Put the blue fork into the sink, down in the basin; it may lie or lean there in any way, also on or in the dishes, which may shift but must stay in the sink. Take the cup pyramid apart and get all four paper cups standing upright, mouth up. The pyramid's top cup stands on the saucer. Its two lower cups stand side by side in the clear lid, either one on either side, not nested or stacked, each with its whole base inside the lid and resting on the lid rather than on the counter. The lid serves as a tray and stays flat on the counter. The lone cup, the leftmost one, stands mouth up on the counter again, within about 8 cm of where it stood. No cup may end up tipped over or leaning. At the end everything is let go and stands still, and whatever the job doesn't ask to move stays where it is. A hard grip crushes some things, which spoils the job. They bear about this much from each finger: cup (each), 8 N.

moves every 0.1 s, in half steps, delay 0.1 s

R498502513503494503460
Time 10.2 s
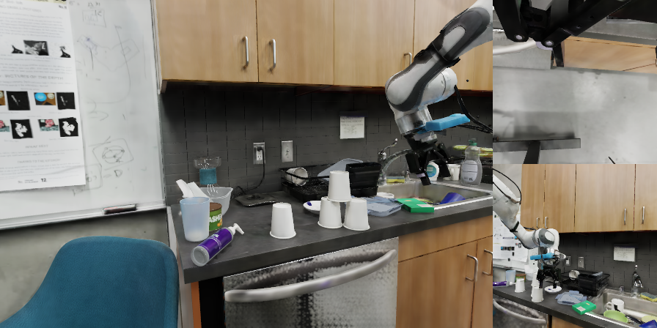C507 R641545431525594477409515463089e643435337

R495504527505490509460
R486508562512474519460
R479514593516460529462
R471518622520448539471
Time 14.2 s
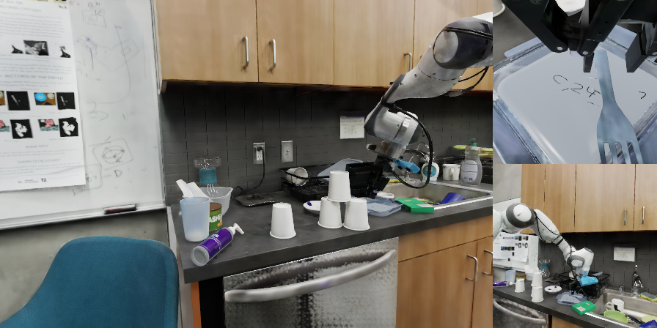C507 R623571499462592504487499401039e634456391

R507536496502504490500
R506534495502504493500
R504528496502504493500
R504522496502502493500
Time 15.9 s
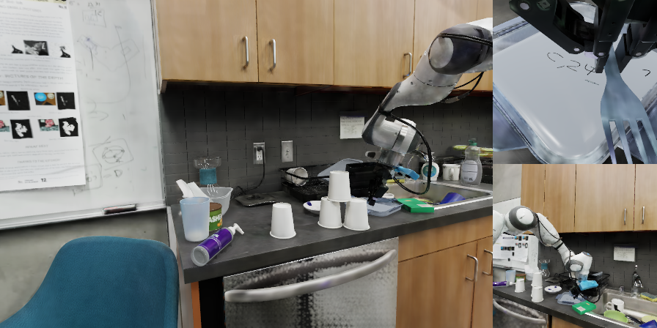C507 R624578499466594506485501401015e633458393

R502502493497500500486
R502502496
hold
hold
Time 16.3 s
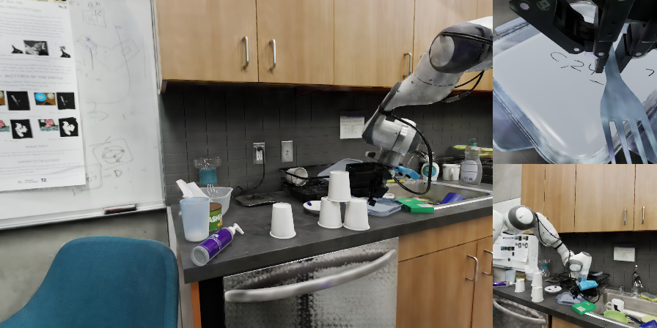C507 R624578499466594505485500401015e633457392

hold
R501494499
R501484499
R501462499
R500438500
R511408506500502500490
R524384514
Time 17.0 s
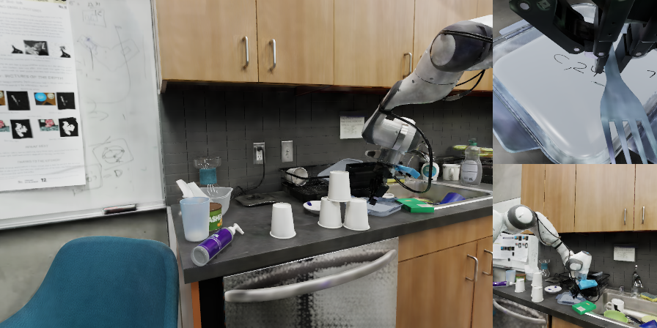C507 R625576498467594504485499401015e634456391

R556378525500506494490
R582382536499508490490
R613410548498512483490
R629436558497514479490
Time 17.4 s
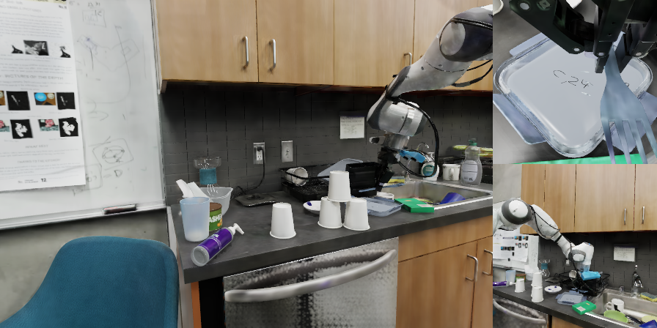C507 R633562499472596505482500402015e636453387

R640464564495516477490
R646482570494516476490
R647502577491516476490
R645516581491516476490
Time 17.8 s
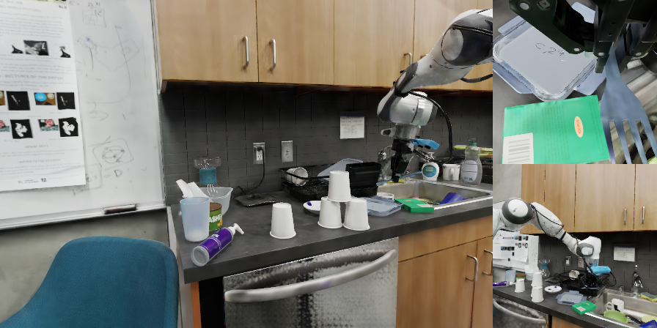C507 R654556504484599505474500403015e639454390

R645532584492514477490
R642544584492514477490
R638552582492512480490
R634556580492512480490
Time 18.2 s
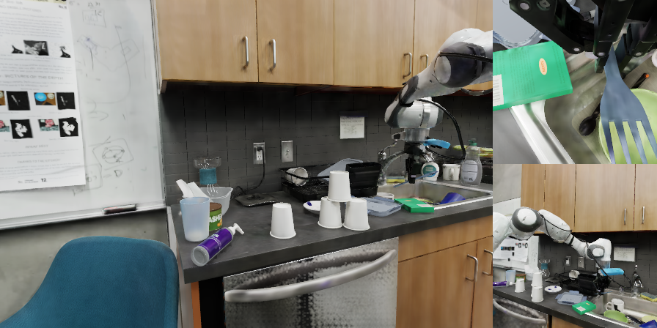C507 R675560511496600501466500406015e643464399

R610568572494508484490
R588580566496506487490
R552600553498502491490
R525612542
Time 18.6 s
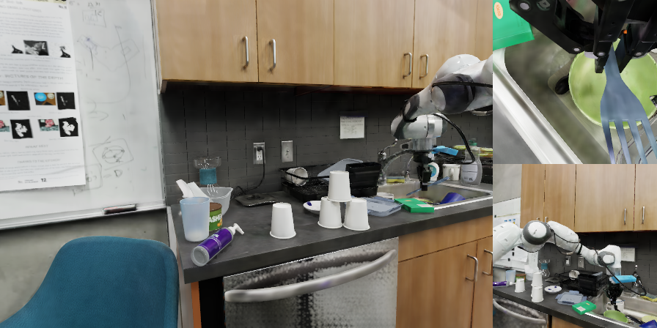C507 R692571517504600498461499408015e648477408

R507612537
R501606537
R499588537
R500570535506500503490
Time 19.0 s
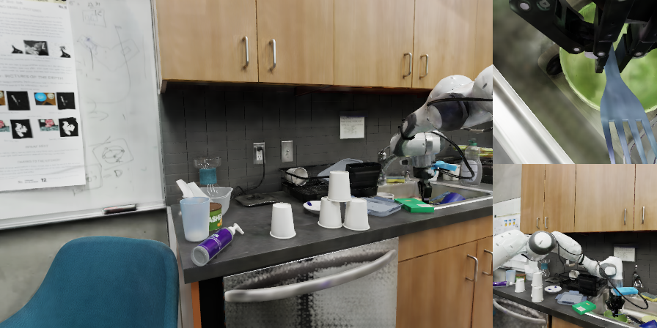C507 R694589517507600494461498408015e649487413

R500546535507500505490
R500528535507500505490
R499512534508500503490
R497504532508500503490
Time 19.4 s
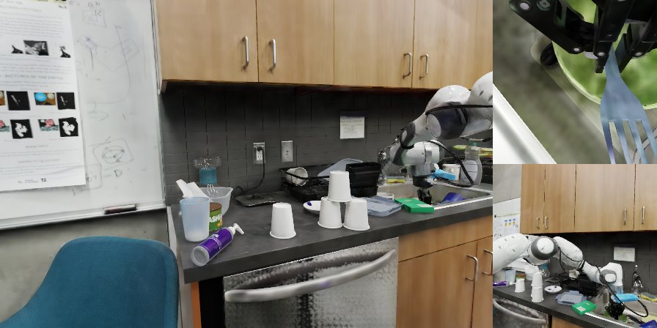C507 R695596517507600494461497408015e650492415

R494500532507498505490
R495500530507498505490
R495500530507498505490
R496500528507498505490
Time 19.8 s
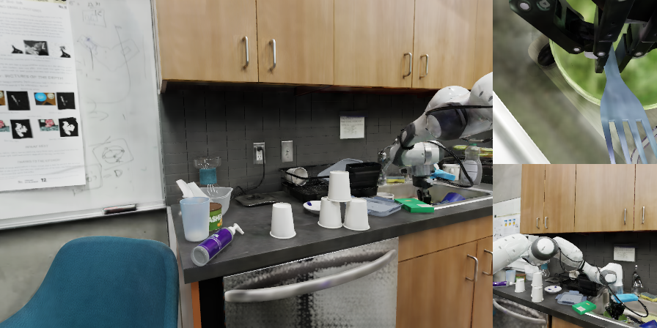C507 R695597518508600495461498408015e650493415

R496500525507500505490
R499500520506500503490
R498500513
R497500508
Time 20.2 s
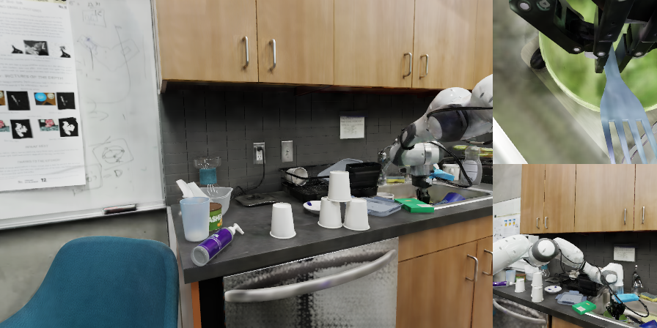C507 R695597521507600497461500408015e651494415

R496500504
R496500501
hold
hold
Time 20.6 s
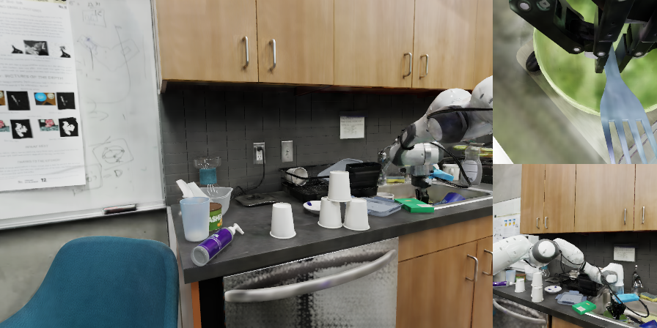C507 R694597522506600498461500408015e652495415

hold
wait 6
R499500496499498501516
R499500496499498501516
R499500496499500501515
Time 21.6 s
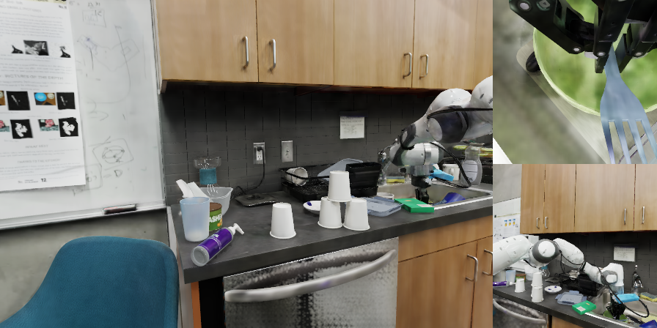C507 R694597522506600498461500408016e652495415

R500500497500500500513
R500500497500500500505
R502500496
hold
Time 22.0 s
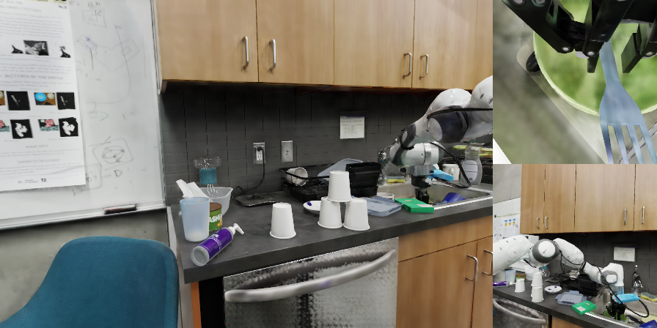C507 R694597522505600498462500408031e652495415

hold
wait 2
R500496500
R500496500
R500496500
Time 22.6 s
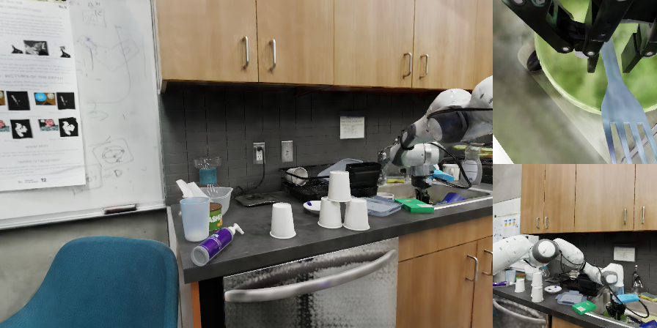C507 R694597521505600498462500408031e652495415

R499496499
R499484499
R497470497
R496436496
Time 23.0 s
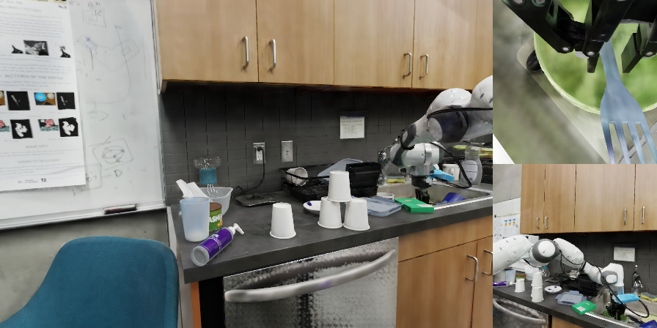C507 R694597522506600498461501408031e652494415

R496406493
R489376483498498504500
R486358473497498508500
R476360457501506518540
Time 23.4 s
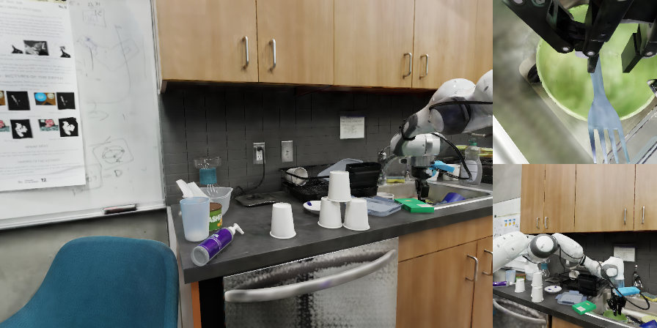C507 R694584523504600501462503408031e651488413

R467372446503514530540
R457406439504542543540
R449434436504566551540
R444460437495592556538
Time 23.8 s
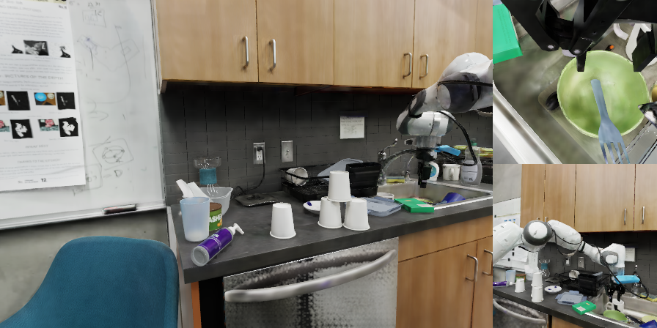C507 R690566519491599506452501412056e652475406

R440474438486608562529
R437478441476616566521
R436478442469618570512
R437474444459616573500
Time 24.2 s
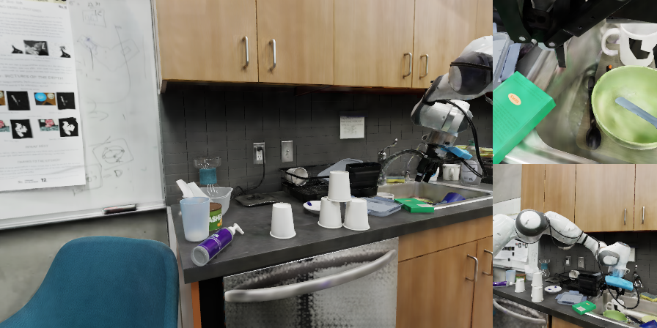C507 R684562513470594513421483441085e654467400

R440472447453614576500
R441470448445608578500
R443468450439604581500
R443466450432596582500
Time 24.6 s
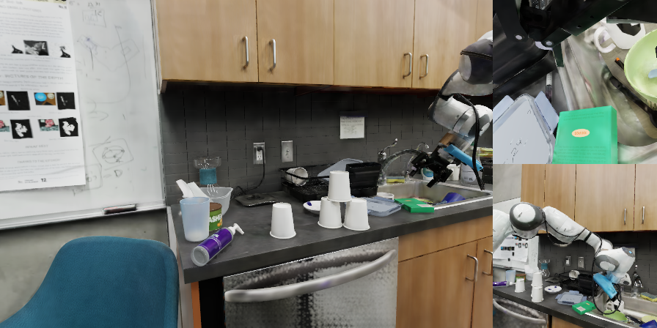C507 R675560505443579522419441505089e656461395

R444466451427592583500
R444466451422586586500
R445464450417582587500
R447464448413574589500
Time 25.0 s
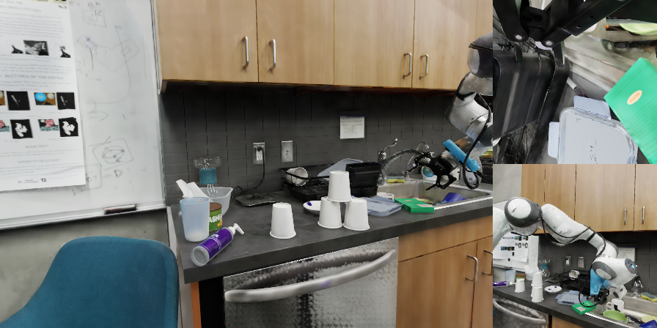C507 R667557498426560529463427557089e659458392

R448462447411570590500
R450460448409560590500
R450460448409554593500
R451458450407546594500
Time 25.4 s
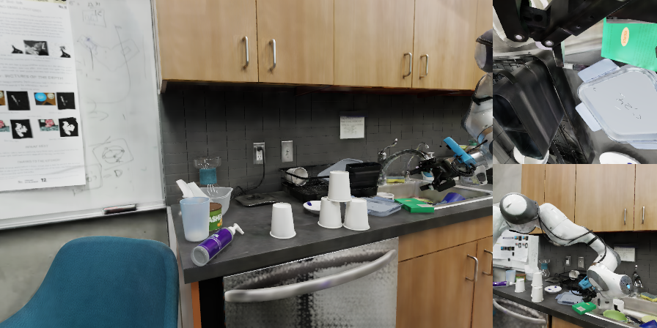C507 R660554491415538537517454587089e660456389

R452460451404542597500
R454458450404532599500
R455458452404526602500
R457458450402520604500
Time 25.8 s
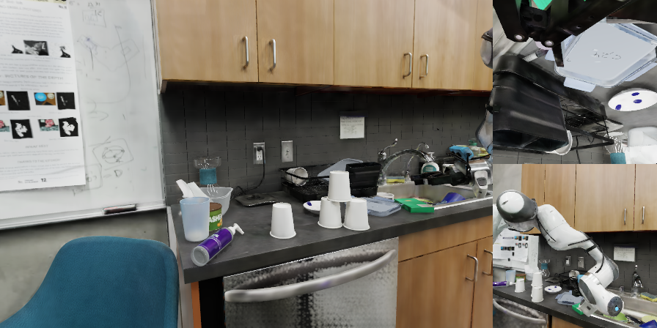C507 R652551483411515543545511589089e662455387

R457458450404514605500
R454460447402512606500
R451460444402510606500
R449460441405506609500
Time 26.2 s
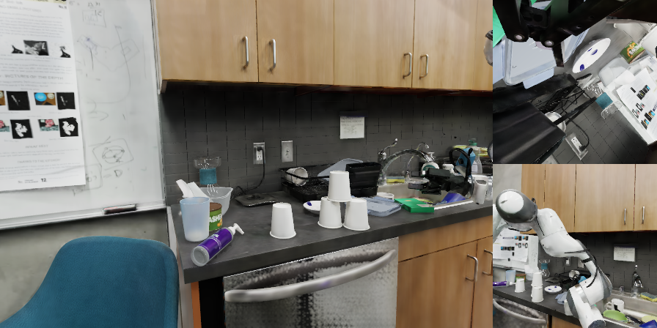C507 R644548475414492550531569565089e663455386

R446458438408502610500
R447456437413496613500
R449456439418492614500
R450458440425486616500
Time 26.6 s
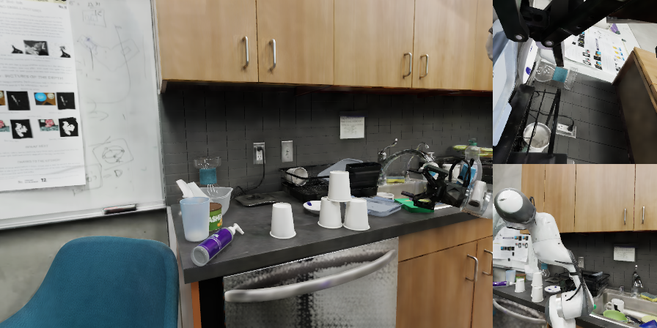C507 R633546465425473560487596526089e663454385

R449460441432482618500
R436466442436480619500
R422476445439478619500
R403488448443476618500
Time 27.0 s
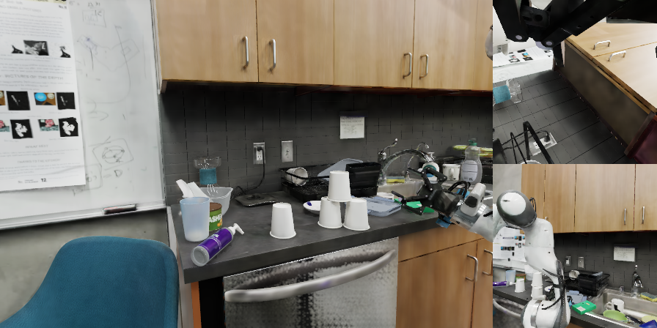C507 R622542454440459568437577491089e662455386

R390496449447476617500
R386504456452484604500
R385510464455492593500
R392516474455506566500
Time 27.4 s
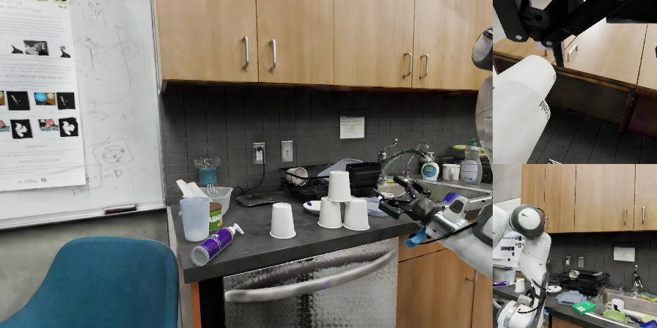C507 R602543443456453576411531467089e660461393

R399520485454516542500
R411518495455524525500
R416518501457526515500e591596533
R439510510467524509500e603610535
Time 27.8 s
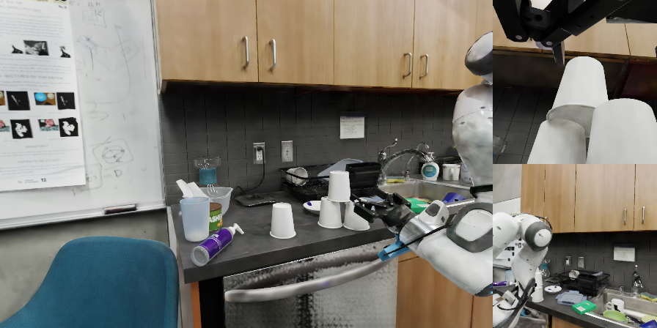C507 R583548435467468589406508467089e660468400

R461506523476524509500
R491506538484522512500
R501502543492518512500e559580519
R504496545497514511500e541554512
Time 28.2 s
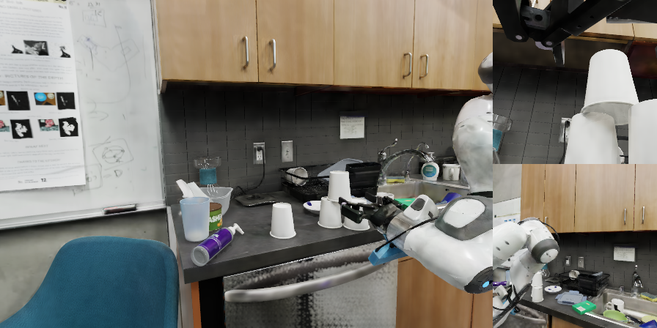C507 R575550431472480594404505472089e669478403

R505490547501510510500
R505484550504508510500
R505484550507508510500
R504486543507506507500
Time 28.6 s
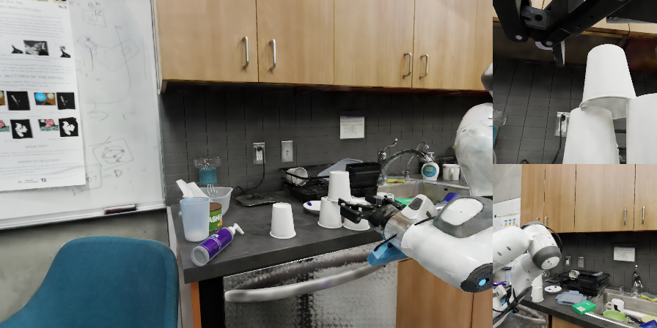C507 R576551433475482595403503475089e672483404

R500490530504504507500
R498494513503500506500
hold
R500500494
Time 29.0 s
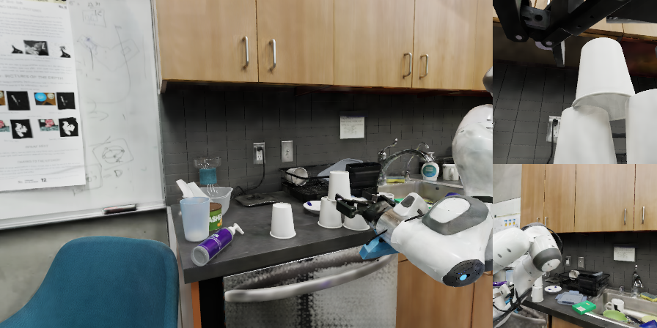C507 R576549438478479595402501478089e673484405

R503502494
R503502494
R504504496
R504502496
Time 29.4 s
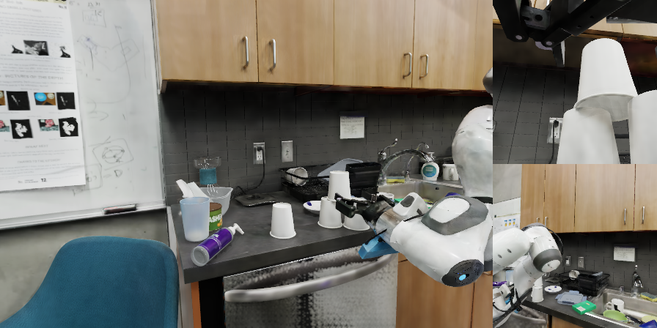C507 R575549438478479595403500477089e674484405

R504502496
R504502496
R503502497
hold
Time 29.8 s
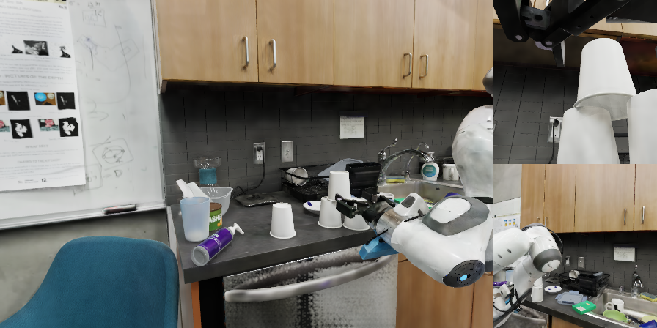C507 R576549437478480595403500477089e674484405

hold
hold
hold
hold
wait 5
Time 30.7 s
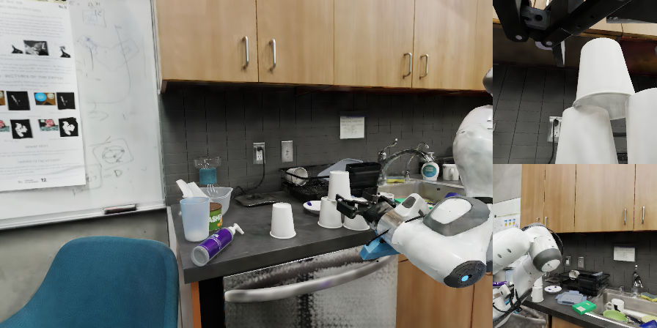C507 R576549437478480595403500477089e674484405

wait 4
R498496507
R495494515
R493488537e550530486
R489482559e569540480
